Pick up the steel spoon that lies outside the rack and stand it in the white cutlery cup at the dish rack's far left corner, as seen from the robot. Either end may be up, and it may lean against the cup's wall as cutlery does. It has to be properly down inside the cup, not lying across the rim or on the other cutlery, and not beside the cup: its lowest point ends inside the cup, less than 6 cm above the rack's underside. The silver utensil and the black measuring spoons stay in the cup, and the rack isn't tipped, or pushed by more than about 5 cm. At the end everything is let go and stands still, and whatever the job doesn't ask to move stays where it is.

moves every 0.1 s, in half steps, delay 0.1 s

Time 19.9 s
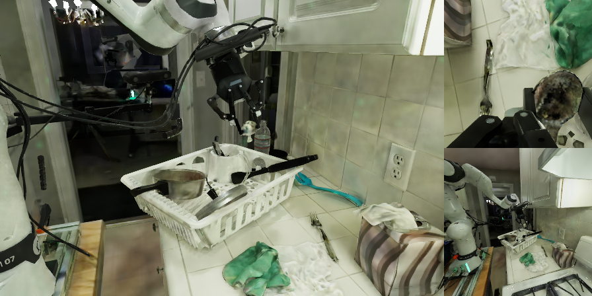C520 R516544402535587465406533488038e405450352

R501478540490488499490
R500476548488484499490
R495468568486480497490
R499480542488488499490
R503482536490490497490
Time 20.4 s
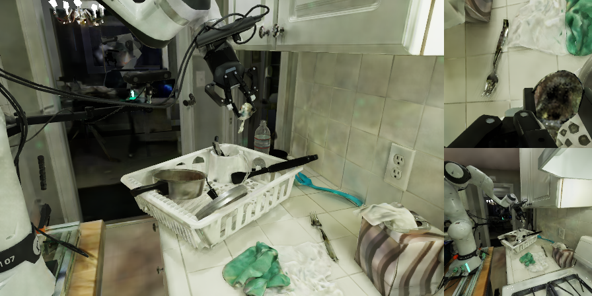C520 R515539415541583462409532472038e408450357

R502480548486484497490
R496472572484480497490
R497482540490490499490
R507484535490490499490
R504484548486482497490
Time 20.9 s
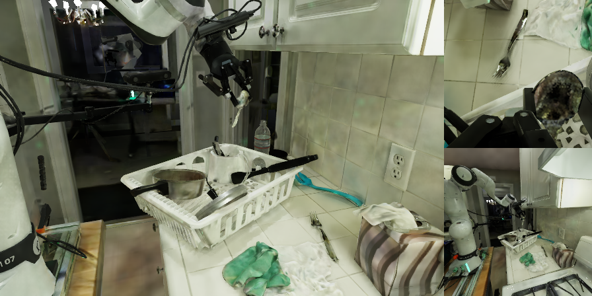C520 R515534426546579460414529458038e412451362

R496480572484480497490
R499484568482482497490
R507484563482482497490
R505488565484482495490
R503492566482482495490
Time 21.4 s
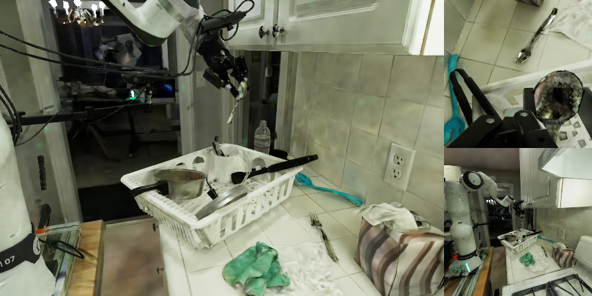C520 R514531445556572459425524438038e418454371

R507494565481482492490
R507498561484484495490
R509506563485484493490
R511506561481482492490
R510514559481484492490
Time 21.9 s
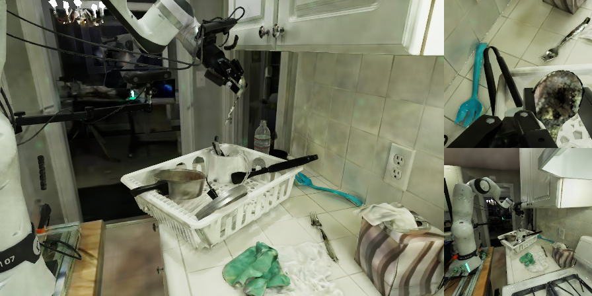C520 R515531461567562459438516423038e424460382

R512526557483488491490
R518526552483486489490
R514532551483486491490
R515538545485490491490
R519536538487492489490
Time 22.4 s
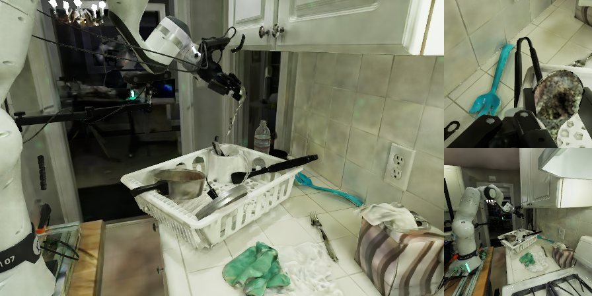C520 R518540474576551460449508414038e429468393

R516544527491494491490
R510546521494496494490
R507540513
R505544510
R501556508
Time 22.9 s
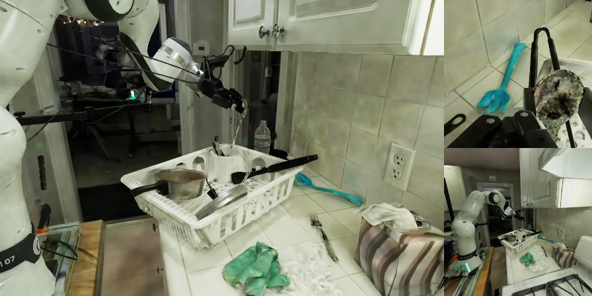C520 R519553479579546460452505412038e432475401

R501562508
R504536506
R504528506502500500490
R502528506
R500536504
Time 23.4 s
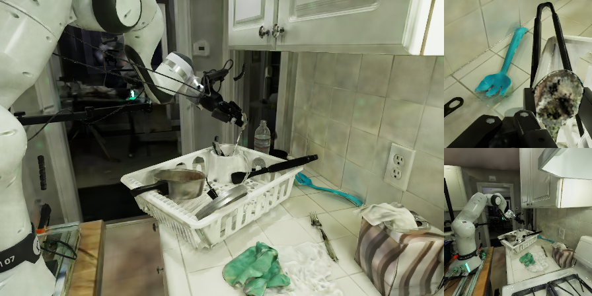C520 R519564481579547460452506412038e434480405

R502532504
R504518506
R502516504
R502518502500500500490
R504514504
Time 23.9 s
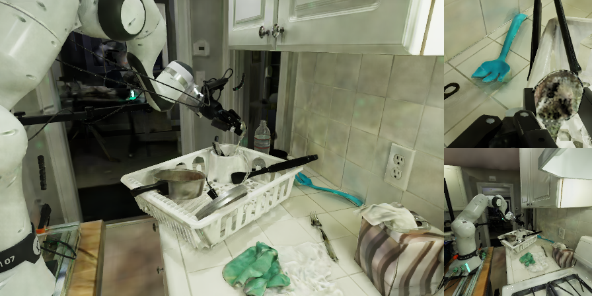C520 R519571481579547460452505412038e435483407

R504512504
R502512504
R502514504
R502508502
R504504500
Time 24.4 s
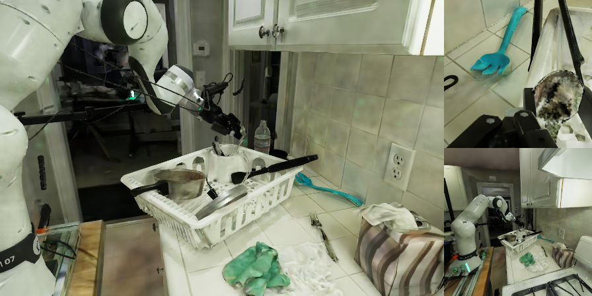C520 R519574482579547460452506412038e435485408

hold
hold
hold
R502498502500500500522
R502498502502500500522
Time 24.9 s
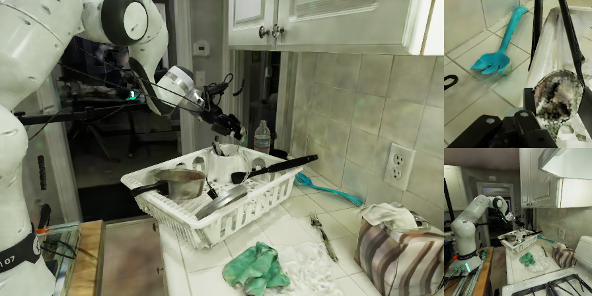C520 R519574482579547460452506412038e435485408

R500498502502500500522
R498500500500500500516
R488492503500500500507
R479484510
R461464517
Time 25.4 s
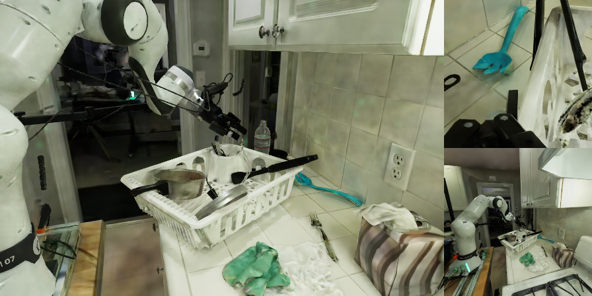C520 R517573483579547461453506412059e434484408

R452454520
R450436522500502500506
R454426521500502500506
R465432517500502502510
R469442512
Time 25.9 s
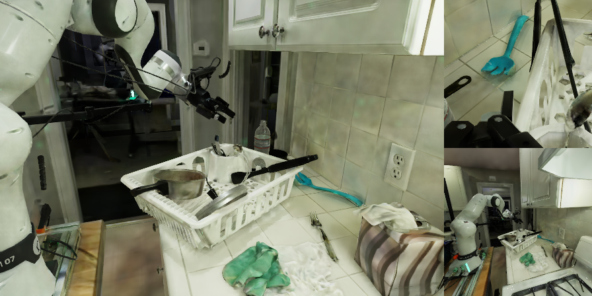C520 R506557489579547460452507412066e429481408

R486474505
R496494502
R502506498
R502502500
hold
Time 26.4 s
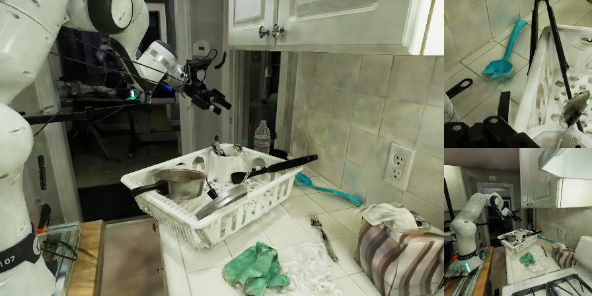C520 R504554489579547460452506413070e427479407

hold
hold
hold
hold
hold
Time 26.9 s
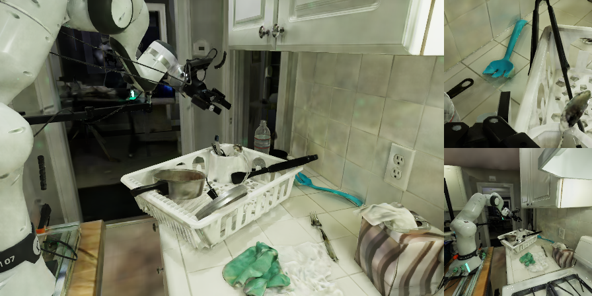C520 R504553490579547460452506413070e427479407

hold
hold
hold
hold
hold
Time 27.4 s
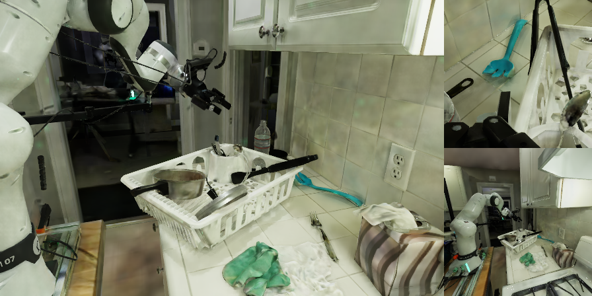C520 R504554490578547460452506413070e428479407

hold
hold
hold
